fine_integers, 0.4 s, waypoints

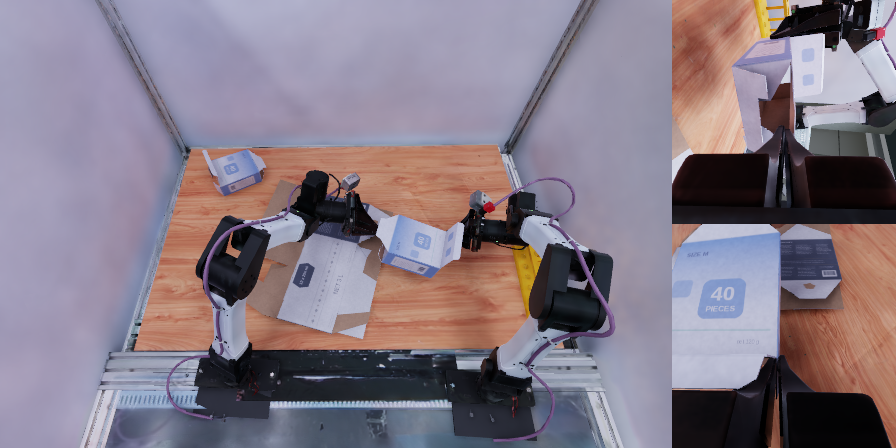R 351 -209 124, 21 95 -22, 97 -24 -8, 2. L 338 -29 162, 3 -98 -18, -11 -18 98, 0. Camera -146 34 953, 53 5 -85, 6 -100 -2
35130,-20941,12427,-15862,-11701,-11868,245,33759,-2928,16196,17496,-799,1063,0

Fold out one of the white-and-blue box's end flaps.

35026,-20736,12394,-15838,-11709,-11784,0,33199,-2535,17320,17743,-867,1143,0
